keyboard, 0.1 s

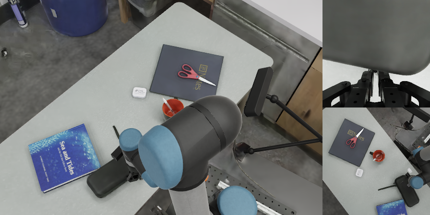R -74 1269 451, 7 100 -5, 63 0 78, 7. Camera 1304, 0 86 51, 100 0 0

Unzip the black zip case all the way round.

> a1 r1 k2 e1 l3 x7
